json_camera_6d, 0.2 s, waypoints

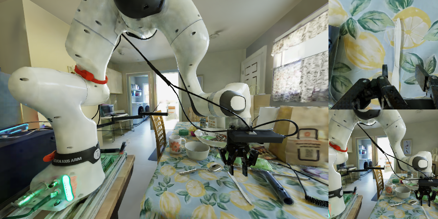R 291 248 414, 1 100 -2, -99 1 13, 46. Camera 347, -3 -100 -9
{"arm": {"position": [0.291, 0.248, 0.414], "rotation": [-0.132, -0.018, -0.991, -0.991, 0.012, 0.131], "gripper": 0.046}}

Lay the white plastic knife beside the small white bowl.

{"arm": {"position": [0.290, 0.248, 0.413], "rotation": [-0.133, -0.020, -0.991, -0.991, 0.014, 0.133], "gripper": 0.044}}
